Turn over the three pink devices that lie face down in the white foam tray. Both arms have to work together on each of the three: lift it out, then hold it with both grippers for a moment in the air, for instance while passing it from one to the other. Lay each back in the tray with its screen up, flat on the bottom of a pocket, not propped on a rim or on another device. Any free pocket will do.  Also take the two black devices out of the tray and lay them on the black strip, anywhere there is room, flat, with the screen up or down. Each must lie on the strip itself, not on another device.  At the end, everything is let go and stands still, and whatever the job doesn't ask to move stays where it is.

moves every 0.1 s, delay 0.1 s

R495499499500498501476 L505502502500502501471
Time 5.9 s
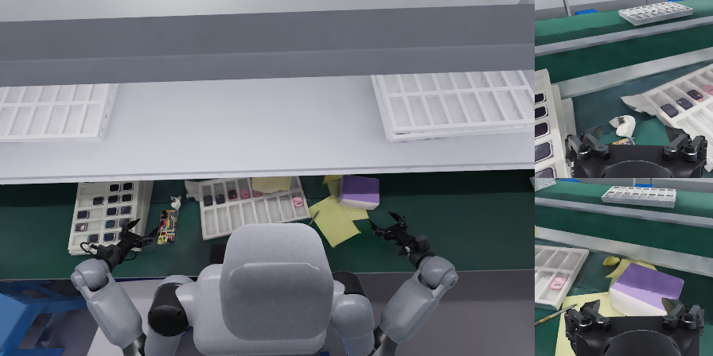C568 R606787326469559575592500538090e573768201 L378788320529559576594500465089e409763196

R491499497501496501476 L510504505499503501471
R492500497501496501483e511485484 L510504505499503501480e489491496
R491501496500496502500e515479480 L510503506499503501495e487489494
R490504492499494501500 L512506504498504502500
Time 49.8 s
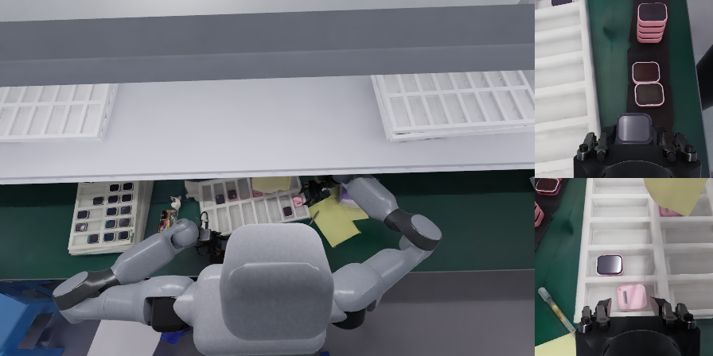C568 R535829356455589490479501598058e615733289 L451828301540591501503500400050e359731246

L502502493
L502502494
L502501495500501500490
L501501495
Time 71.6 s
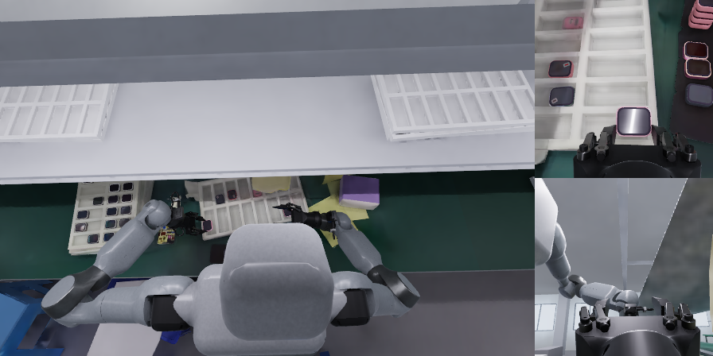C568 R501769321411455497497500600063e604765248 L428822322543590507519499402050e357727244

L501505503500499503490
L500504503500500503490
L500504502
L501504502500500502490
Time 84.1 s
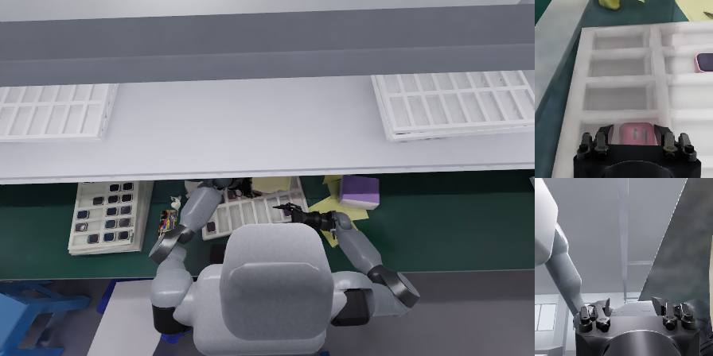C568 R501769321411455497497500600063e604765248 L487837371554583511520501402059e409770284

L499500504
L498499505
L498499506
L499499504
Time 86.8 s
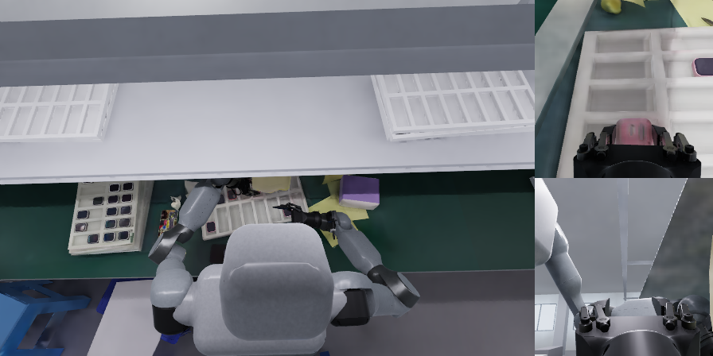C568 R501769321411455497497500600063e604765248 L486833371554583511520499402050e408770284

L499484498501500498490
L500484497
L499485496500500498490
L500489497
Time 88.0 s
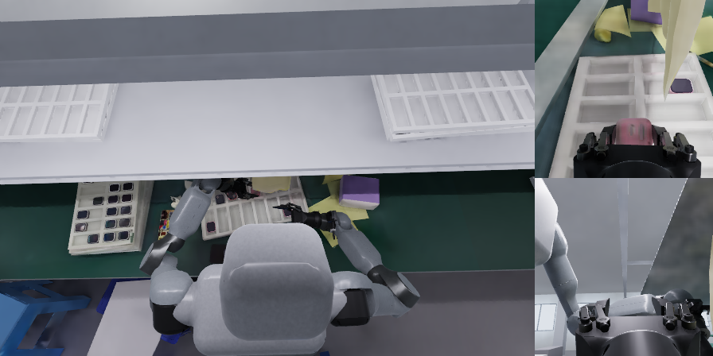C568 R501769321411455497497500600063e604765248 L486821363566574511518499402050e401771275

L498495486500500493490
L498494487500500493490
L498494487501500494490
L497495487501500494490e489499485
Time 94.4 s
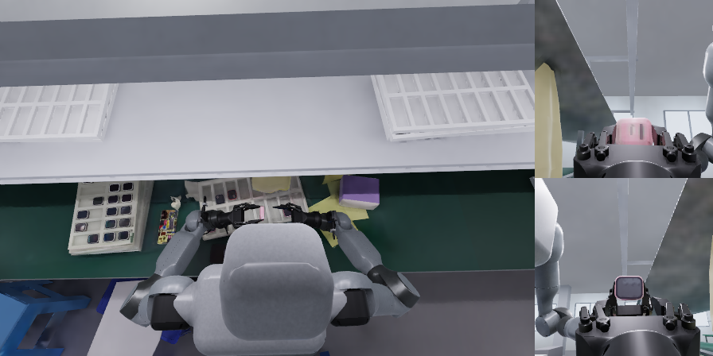C568 R501769321411455497497500600063e604765248 L494760321590456502502500400050e391770240

R486493498499499500500
R484492498498499499500
R486492498
R490494498
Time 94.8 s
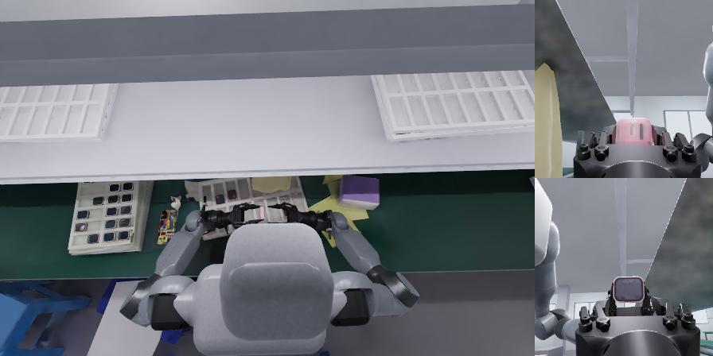C568 R496767321410456498497502600063e603765248 L494760321590456502502500400050e391770240

R492496498
R492496499
R493496499
R494496499
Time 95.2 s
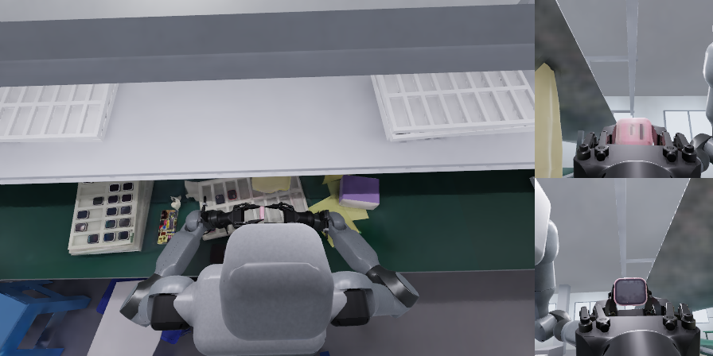C568 R493765321410456498497502600063e603765248 L494760321590456502502500400050e391770240

R495496500
R495497500
R495497500
R495497499
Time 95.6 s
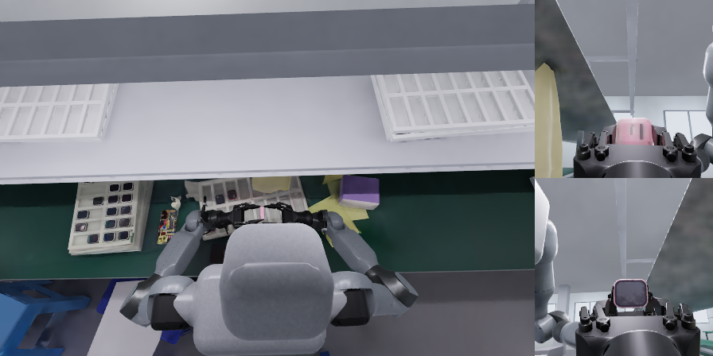C568 R491764321410456498497502600063e603765248 L494760321590456502502500400050e391770240

R497498499500500500475
R499499499500500500475
R499500499500500499482
R499500499500500499489
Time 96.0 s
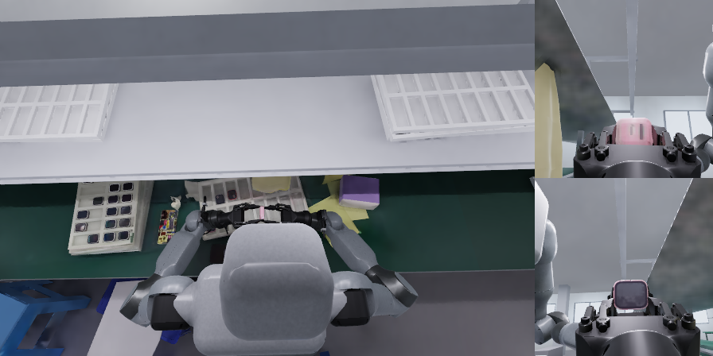C568 R490764321410456498497502600050e603766248 L494760321590456502502500400050e391770240

R500500499500499500489
R500500499500499500489
hold
hold
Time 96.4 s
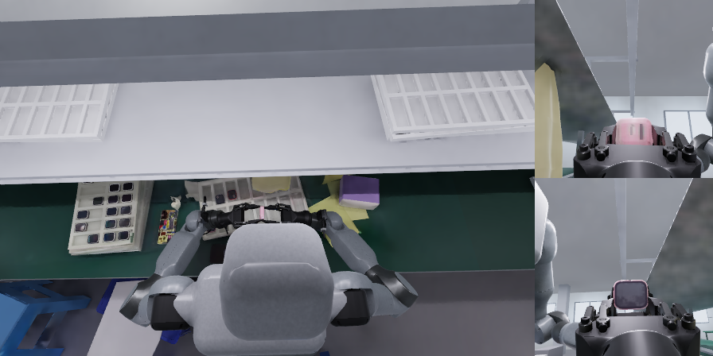C568 R490764321410457498497502600050e603765248 L494760321590456502503500400050e391770240

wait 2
L500500500500500500515
L500500500500500500515
L500500501500500500512
R500499502
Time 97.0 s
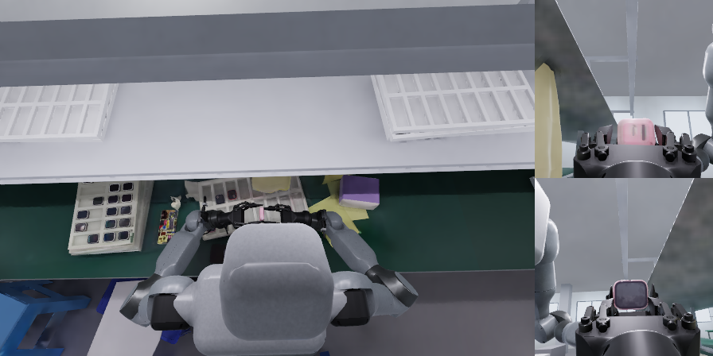C568 R490764320410457497496502600050e603765248 L494760321590456502502500400061e391770240

R500499502
R501500502
hold
R505502501 L496502500
R509504501 L492504500
R511508502500501498490 L489507502500500502500
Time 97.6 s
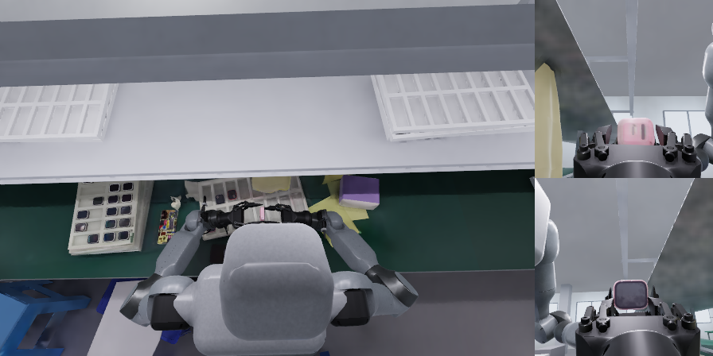C568 R491764320410457497496501600050e603765248 L493760321590456502502500400064e390770240

R511510503500500496490 L488509503500500504500e485489504
R512511503500500495490 L488509504500499504500e483488505
R512511504500500495490 L489509504500499504500
R508507502500500496490 L493506502
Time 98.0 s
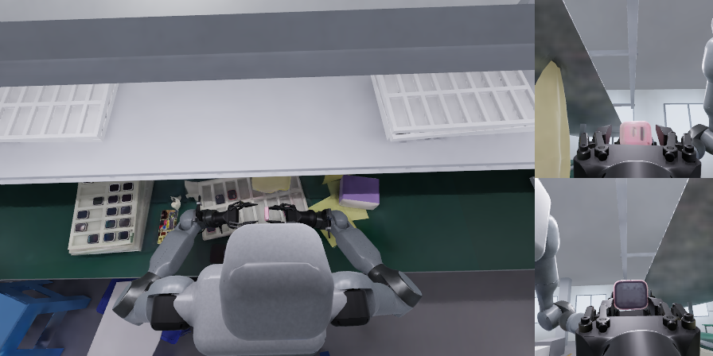C568 R495767321408461497497501600050e605763248 L488763322592460503503500400064e386767241

R507508503500499495490 L493506504499500504500
R507509504500499493490 L491508505499500506500
R508510505501500492490 L489509507500499507500
R508509505501500493490 L490509507500499506500e485486507
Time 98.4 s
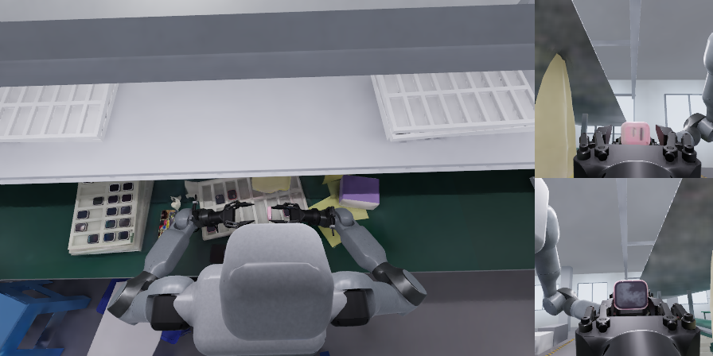C568 R498771323405468496496501600050e608760250 L485767323594467503503499400064e383764242

R508508505501499493490 L490509506500499506500e484486508
R507507504500499494490e510489507 L493508504500500505500
R507507505500500494490e510488507 L493508504499500506500
R507509504500499493490 L492510505499500507500
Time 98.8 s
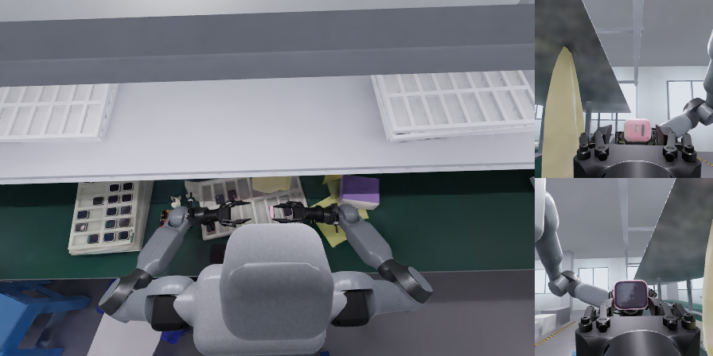C568 R500774325403477495495500600050e612757252 L482770326597475505504498400064e378760244

R507509504501499493490 L491509506500500507500
R508509505501499493490 L491509507500499507500
R508510505500500492490 L490510507500499507500
R507508505501500493490e509487507 L492507505500499505500
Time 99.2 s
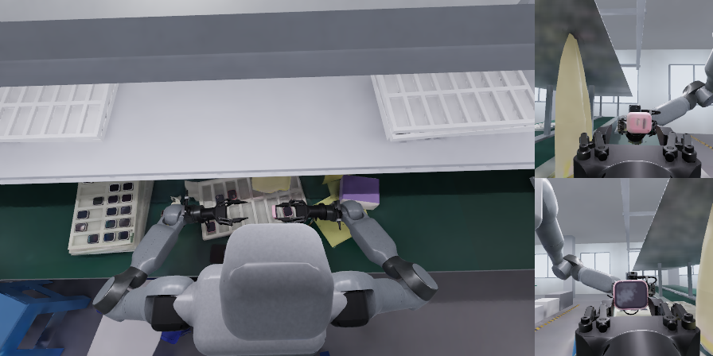C568 R503777326401487494494499600050e614753254 L478774328599484505505498400064e375757245

R506507503501499494490e509487508 L492507506500499505500
R507508504501499493490 L491509506499500507500e491488506
R508509505500499492490 L490510507499499507500e490487506
R508509505500499493490 L490510506500499507500
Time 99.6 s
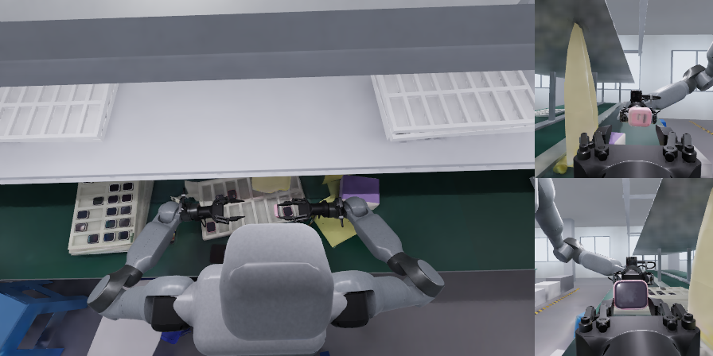C568 R506781328400497493493499600050e617749256 L475778330600493507506497400064e372753246

R507509505501499493490 L491511505499500507500
R506508504501500494490 L492507506500500506500
R507507505501500494490e507488506 L492508505500500506500
R507508504500499493490e507487507 L491510505499499506500
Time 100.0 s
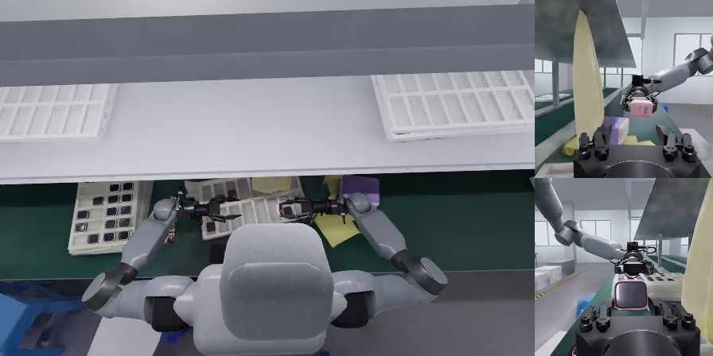C568 R508784330400506492492498600050e619746258 L471781332600502507507497400064e370750248

R508509505501499492490 L490510506499499507500
R508509505501500493490 L490510506500500507500
R508509504500500493490 L490509507500499507500
R506507503500499494490 L492508505499499506500
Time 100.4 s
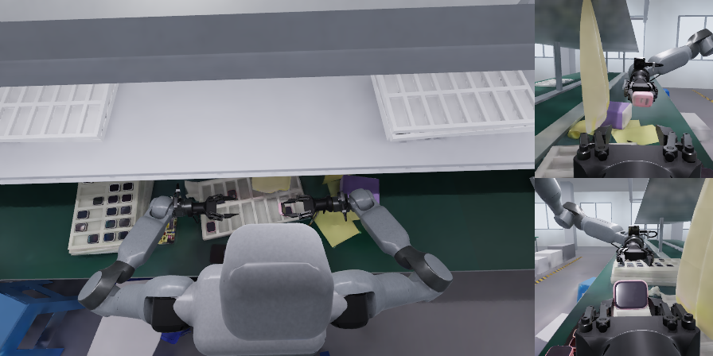C568 R511788332402516492491498600050e621742260 L467786335599512508508496400064e368748249

R506506504501499494490 L493508504500500505500
R507508504501499493490 L492509505500500506500
R507509504501499493490 L490510506499499507500
R507508505501499493490e504490507 L490509507500499507500
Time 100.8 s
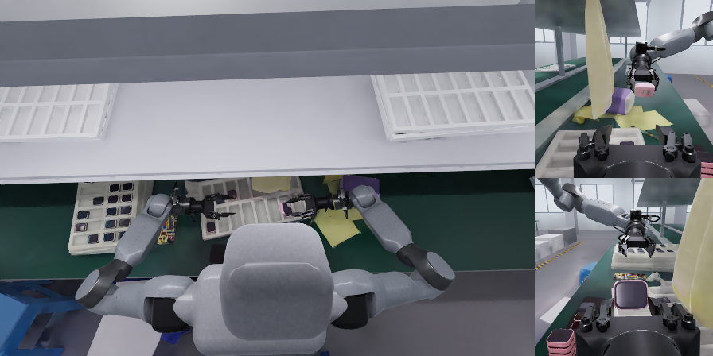C568 R514791334404525491490497599050e622740261 L464789337597521509510496401064e367746250

R507508505500500493490e505489507 L491509506500500507500
R507507504500500493490 L492507505499500505500
R506507503501499494490 L491508505499499505500
R507508504501499493490 L490511505499499507500
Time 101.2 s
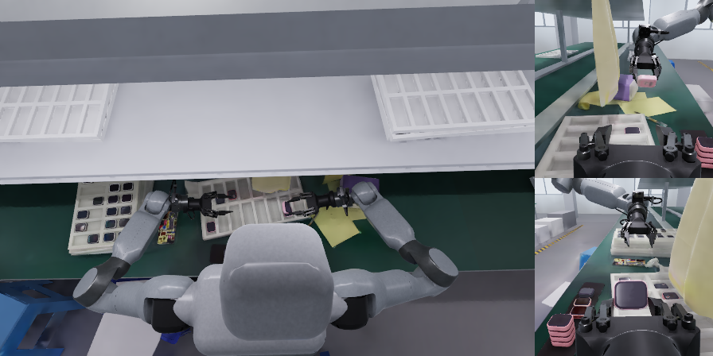C568 R516795336407535490489497599050e623737263 L460793339595529509511496401064e366744251

R508508505500499493490 L490510507500500507500
R507508505501499493490 L491509507500500507500
R507509505501500493490 L490509506499499507500
R506506504500500494490 L492507505500499505500
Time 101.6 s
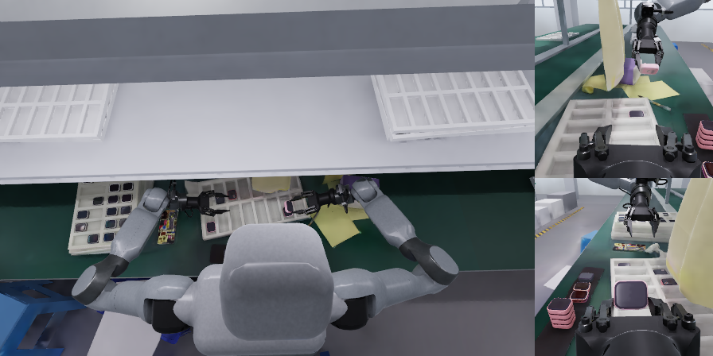C568 R519798338411544490487497599050e623736265 L456797342592539509512496401064e365743253

R506506503500499494490 L492507505500500505500
R506508504501499493490 L491510505499500507500
R507508504501499493490 L490509506500499507500
R507508504501499493490 L490509506500499507500
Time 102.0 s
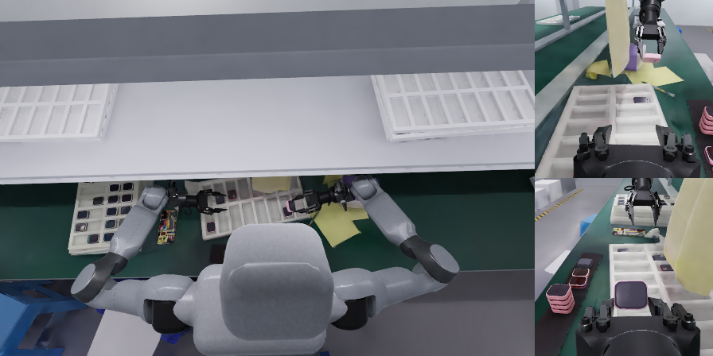C568 R522802339416553490486497599050e623736266 L453801344588547510513496401064e365742254

R507508504501499493490 L491510506499500507500e502502504
R505506503500499495490 L493507505500500505500e503503503
R505506503500499495490 L493506506500499505500
R506508505501500493490e501494507 L491508506499499506500
